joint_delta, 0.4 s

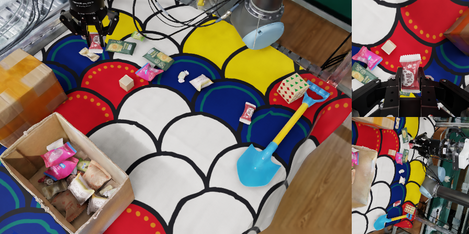R joints -31 -92 95 -94 -89 -72, 469 -148 173, 3 0 -100, 67 -74 2, 28. Camera 784 327 744, -41 -28 -87, -62 79 4

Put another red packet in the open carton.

R620641294533507620501
